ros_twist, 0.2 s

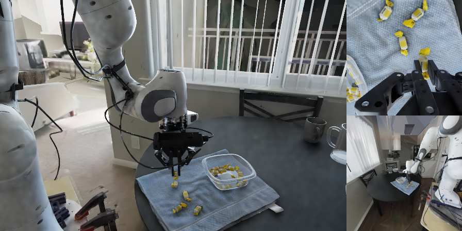R 429 17 102, 2 -7 -100, -83 56 -6, 14. Camera 62 -502 602, 51 75 -42, 82 -57 0

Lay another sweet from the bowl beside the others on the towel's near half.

twist: {linear: {x: -0.049, y: 0.014, z: -0.074}, angular: {x: 0.10, y: 0.09, z: 0.18}}
gripper: {position: 0.000}
